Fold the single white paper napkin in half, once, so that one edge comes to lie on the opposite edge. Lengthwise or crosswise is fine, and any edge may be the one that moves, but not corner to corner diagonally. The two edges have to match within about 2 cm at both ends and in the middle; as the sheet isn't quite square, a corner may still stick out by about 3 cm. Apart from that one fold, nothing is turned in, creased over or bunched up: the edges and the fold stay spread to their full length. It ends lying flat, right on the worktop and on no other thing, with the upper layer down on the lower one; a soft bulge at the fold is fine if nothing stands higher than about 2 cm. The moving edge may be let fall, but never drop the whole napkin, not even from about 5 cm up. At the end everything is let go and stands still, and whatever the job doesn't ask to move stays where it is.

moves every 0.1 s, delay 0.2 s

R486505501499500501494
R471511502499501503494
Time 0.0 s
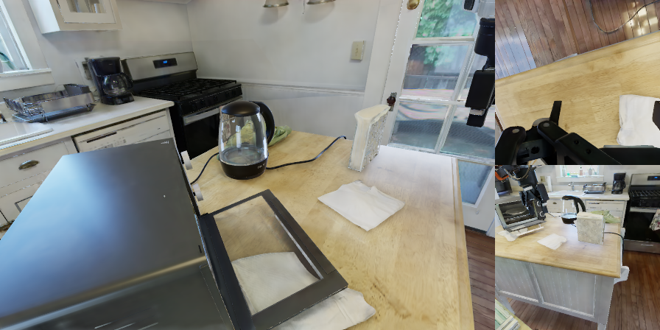C528 R610541359521597511421523443088e648440251

R446521505498502505483
R426529508497503507488
R415537510495504508479
R411542512494505508489
R413548514494505508478
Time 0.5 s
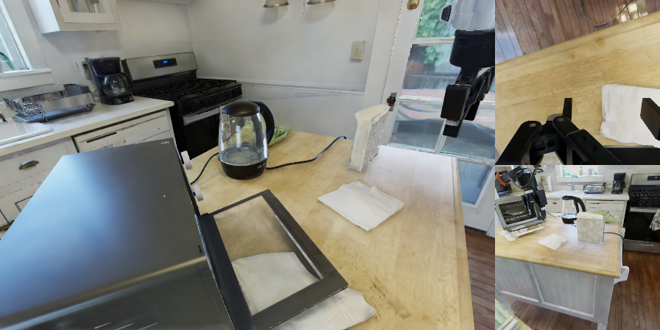C528 R596546359516598510420519443070e645439257

R414551515494505508488
R420559514494505508477
R424564513495505508488
R439566511495505507488
R452566510496505506500
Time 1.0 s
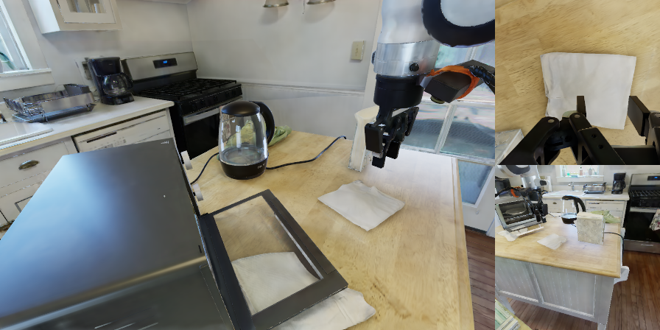C528 R567564361506600504417507445042e629439278

R469554508497504504500
R480542507498503503500
R487523505499503502500
R490509504500503502500
R492500503
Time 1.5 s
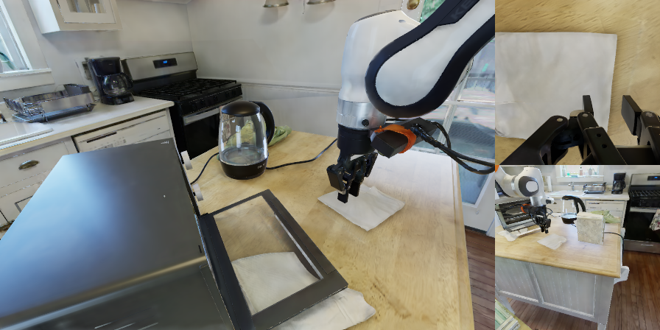C528 R554586363502600500416501447035e616446295

R493496502
R494496501
R495497500
R496498500
R497499499
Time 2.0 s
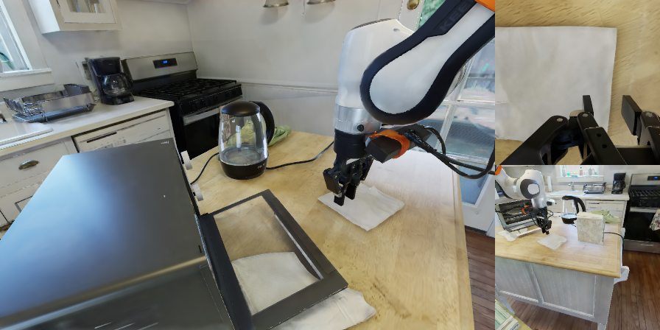C528 R553587364501600500415501448035e614448297

hold
hold
hold
hold
hold
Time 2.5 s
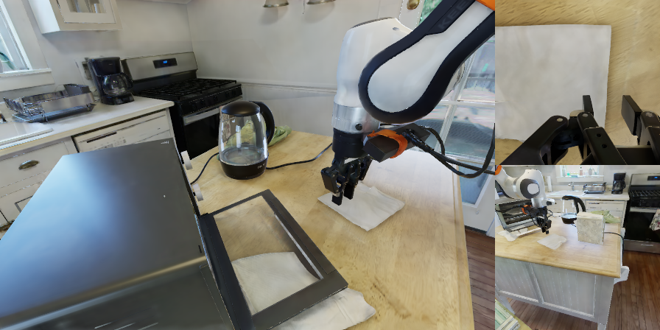C528 R552587364500600500414500449035e614448297

R498508503
R496517505
R496523505
R497527504
R499525503
R500520503
R501513501
R503507501
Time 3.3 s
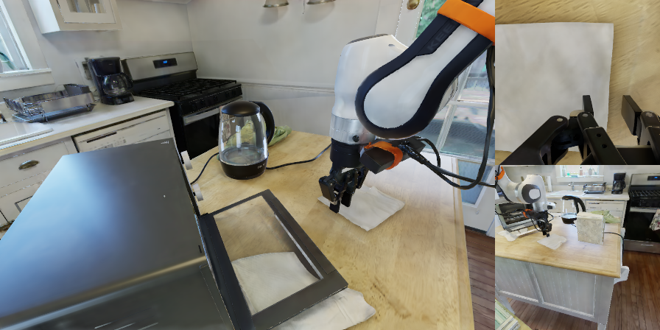C528 R551593364499600500414499449035e612450300

R503504501500500499465
R503503501500500499465
R503503501500500499468
R504504500500499499478
R504504500500499499488
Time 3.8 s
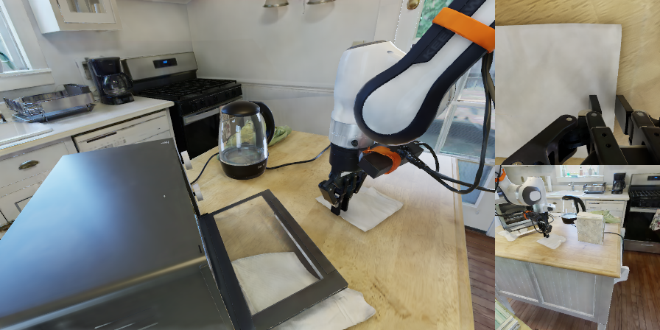C528 R551595364499600500414499449017e611451301

R504504500500499499491
R504504500500499499491
R504503500500499499491
R504503500
R504503500
R504503500
R504503500
R503503500
R503503500
R503503500
R503503500
R503503500
R503503500
R503503500
R503503500
R504492500498500502491
R504482500496500505491
R509468503492500512491
R512455504489499518491
R520444506487499522491
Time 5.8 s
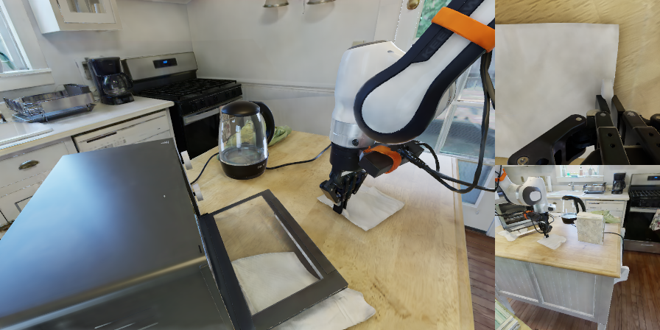C528 R551595365497600498414497450009e612451301

R525438507487498523491
R531443509487498524491
R535449511487498525491
R537463514487498525491
R537474518488498526491
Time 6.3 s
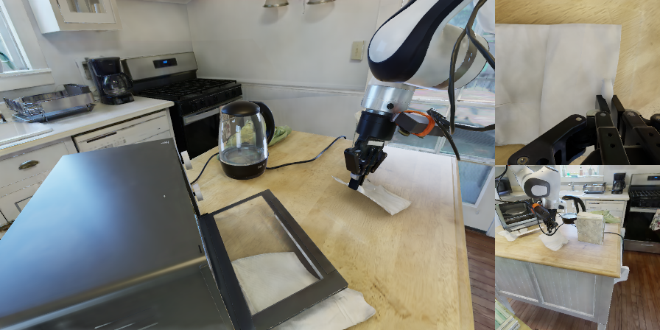C528 R562581370473595483417468454009e623447300

R536488523488498526491
R535499527488499527491
R531510529489499526491
R528516531489499525491
R522518530493499519491
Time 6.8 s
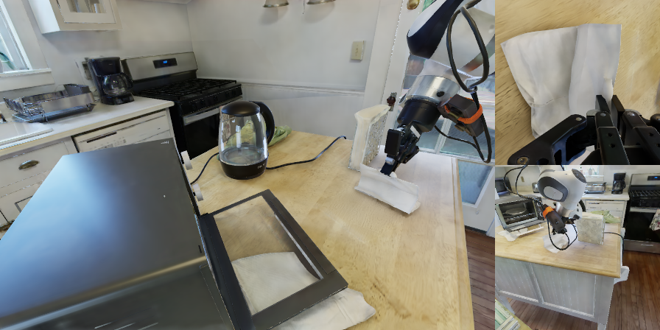C528 R582578375450580468429441461009e632448305

R517517530497499513491
R510513527500499509491
R505507523501499507491
R501500519501498506491
R499496516501498505491
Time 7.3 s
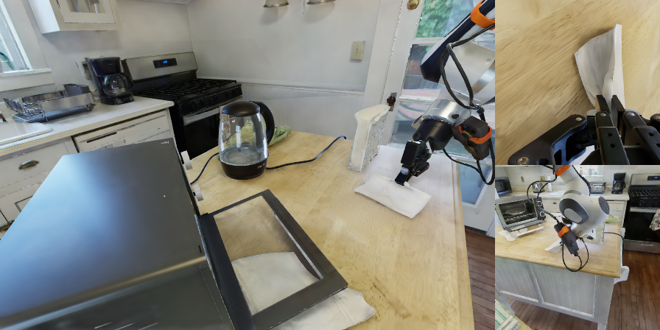C528 R595589381439570462438428467009e638458321

R497491513501499505491
R496489510501499505491
R495487508501498505491
R495486508502498505491
R495486508502499504491
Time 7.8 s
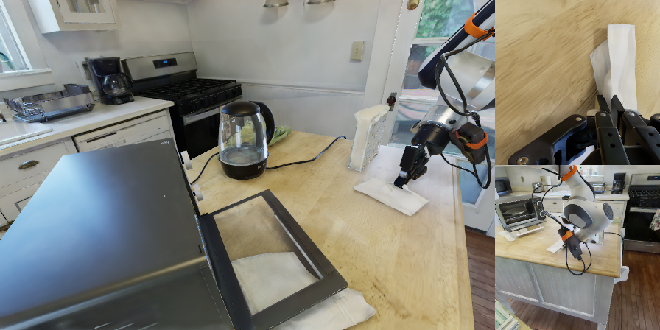C528 R596593384438569462439428468009e639462324

R495486508502499504491
R495487506501499504491
R496490504501500503491
R497494502
R497497501
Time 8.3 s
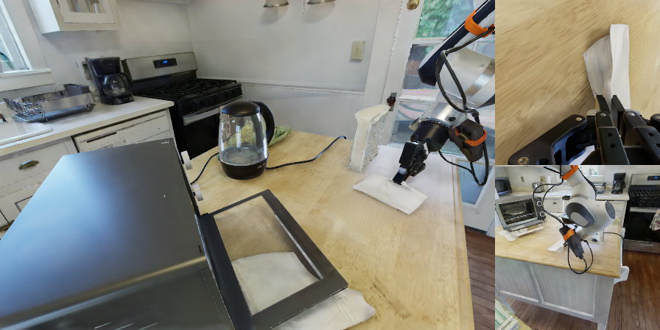C528 R596591385437568461441426466009e639462325

R497498499
R497498499
R498499498
hold
hold
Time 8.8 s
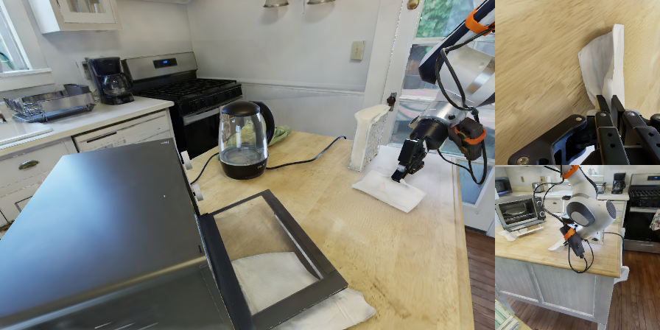C528 R595590386436567462443426466009e640462325

R501500498
R501500498
R501500498
hold
hold
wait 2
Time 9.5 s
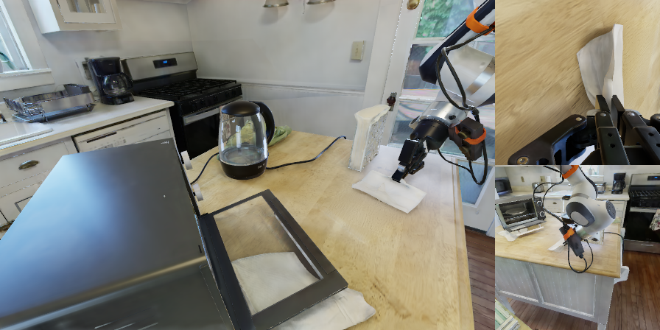C528 R595589386436567462443425466009e640462324

hold
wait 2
R500501501500500500521
R500501501500500500521
R500501501500500500521
R500501501500500500512
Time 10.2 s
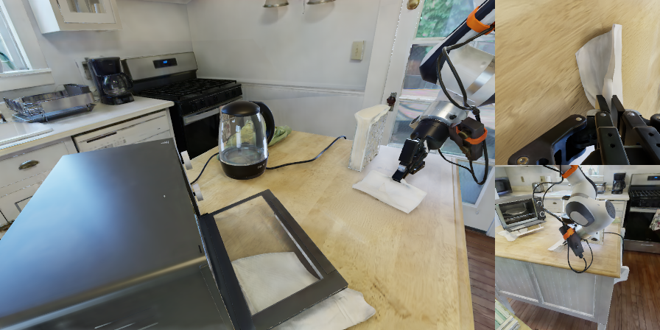C528 R595589385436567462443426466014e640461324

hold
hold
hold
hold
hold
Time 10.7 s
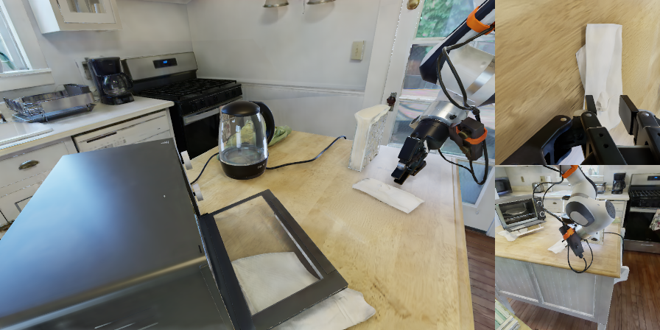C528 R595589385436567462443426466030e640461324

hold
hold
hold
R505496504
R509491507
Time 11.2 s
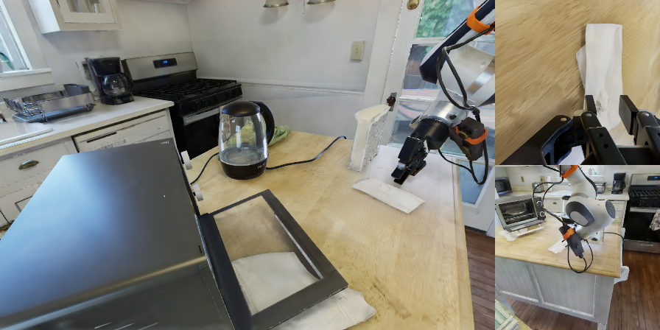C528 R595589385436567462443426466030e640461324

R519481512
R526471516
R531455516
R534443514498498499500
R529436509498497498500
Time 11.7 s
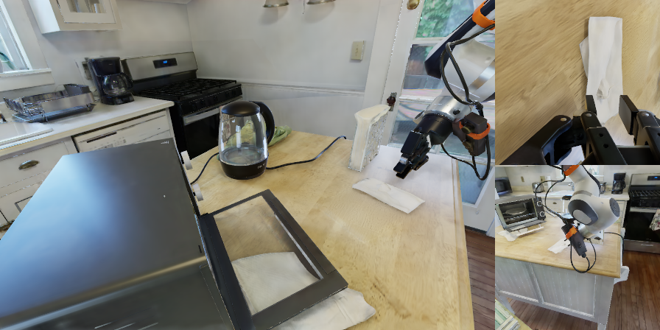C528 R599585390434567464443425466030e641461323

R523433505497497497500
R515452499497497496500
R509472495497498496500
R507489493496498496500
R506498491495498497500
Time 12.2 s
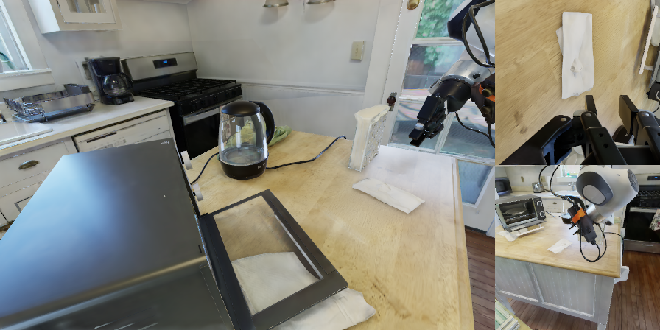C528 R606565395434566466444425464030e644456318

R506500491495498497500
R506501492496498497500
R505500494497498498500
R503500497498499498500
hold
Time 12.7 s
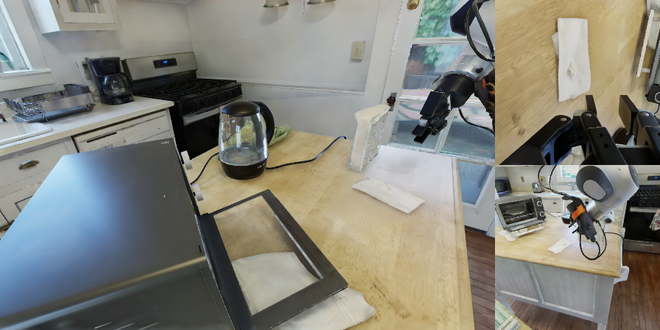C528 R607564394435567464443425465030e644455317

hold
R499499502
R499499502
hold
hold
